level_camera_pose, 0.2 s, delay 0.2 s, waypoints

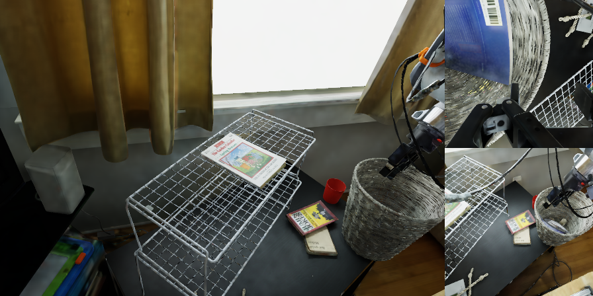R 515 526 612, -52 83 -19, -70 -55 -46, 63. Camera 870, 4 60 80, 100 -7 0
R629632403448583481430445454063

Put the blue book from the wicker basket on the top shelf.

R642637403468590471424457451063
